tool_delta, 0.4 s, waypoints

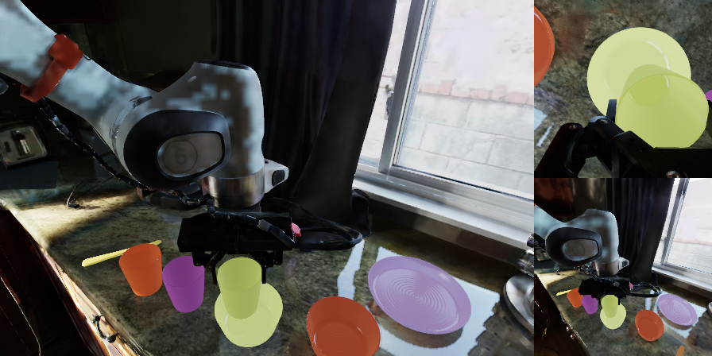R -47 387 361, 1 100 0, -100 1 -1, 77. Camera 491, 0 47 88, 100 0 0

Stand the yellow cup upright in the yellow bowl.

R498494523499500501460
